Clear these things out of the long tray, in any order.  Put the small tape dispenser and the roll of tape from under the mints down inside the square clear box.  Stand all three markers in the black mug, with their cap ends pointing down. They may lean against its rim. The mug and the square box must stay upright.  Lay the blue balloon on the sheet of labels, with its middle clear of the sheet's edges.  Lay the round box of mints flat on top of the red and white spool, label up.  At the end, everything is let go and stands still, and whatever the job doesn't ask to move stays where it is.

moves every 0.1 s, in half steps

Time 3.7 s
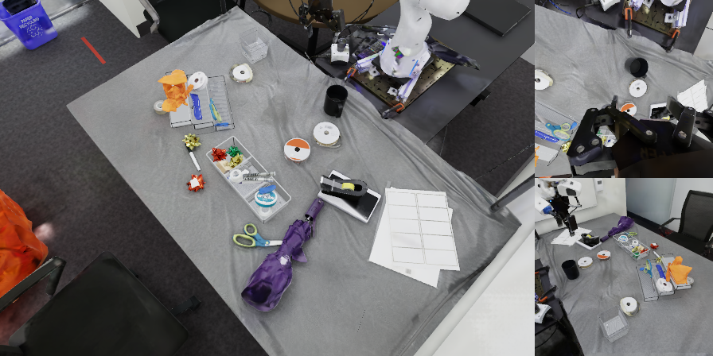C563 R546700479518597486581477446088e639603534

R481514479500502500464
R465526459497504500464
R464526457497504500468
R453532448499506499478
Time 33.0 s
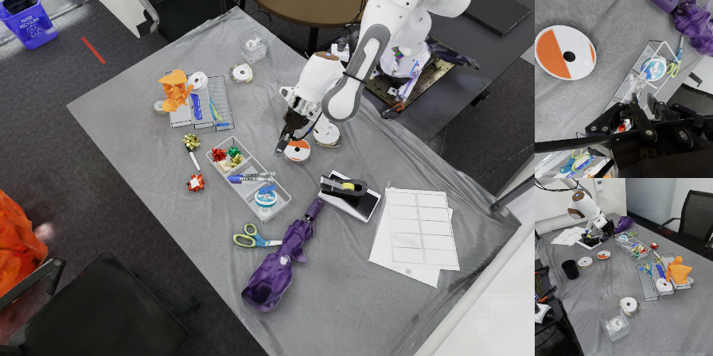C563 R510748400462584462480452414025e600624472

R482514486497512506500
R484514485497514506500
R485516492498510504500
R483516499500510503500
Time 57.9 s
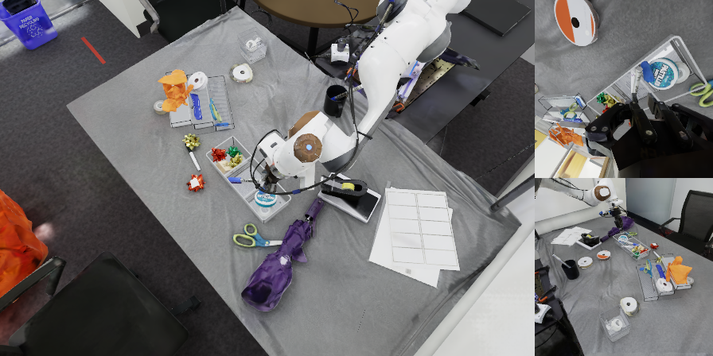C563 R499751380470592526491524403025e598659448

hold
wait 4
R496524504500502500500
R494546508
R495548507
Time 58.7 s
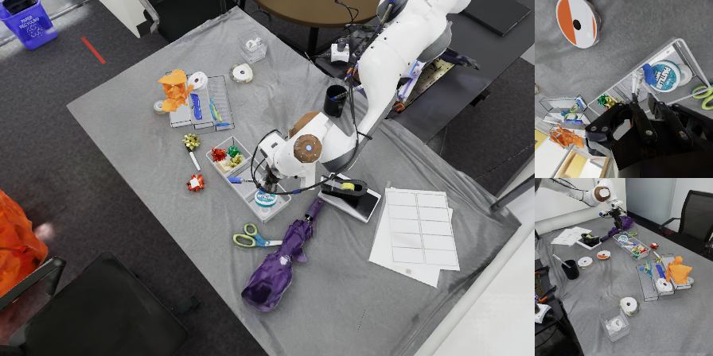C563 R500752381471592527491525404025e598659448

R493556504
R490558501499504501500
R489550499
R486548496496504501500
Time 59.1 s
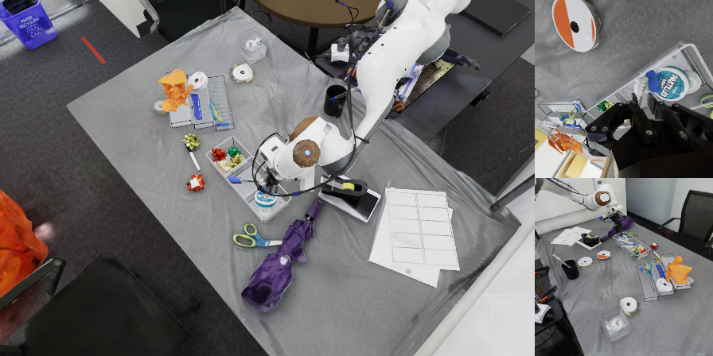C563 R501759383472592528491527404025e598661448

R486542494494504503500
R486538494494504503500
R488532492494504503500
R492530494494504503500
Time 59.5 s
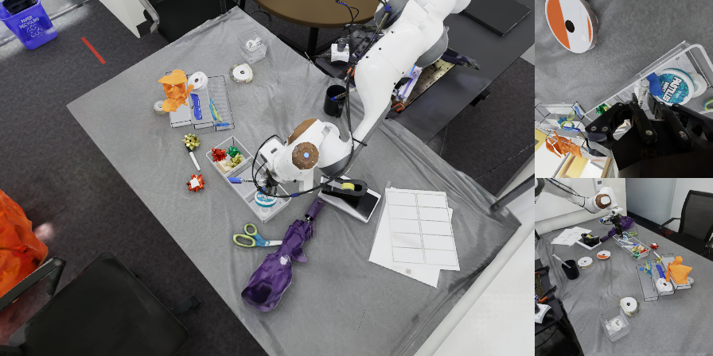C563 R500763384471592528491527404025e598663447

R492530494494502503500
R494532497496502501500
R494532497
R493526495
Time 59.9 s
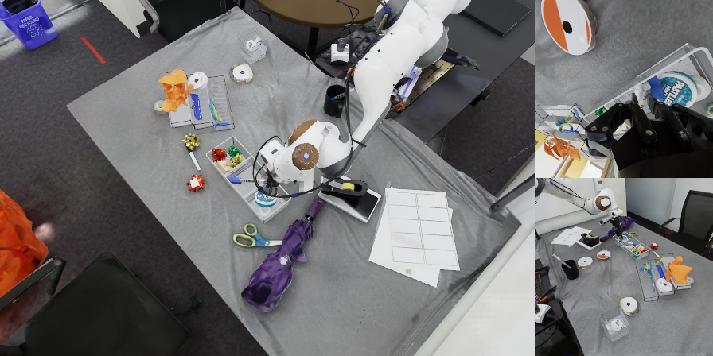C563 R501765385472592528491527404025e598663447

R492520494494504503500
R490516492494504503500
R492514491494504503500
R492512491
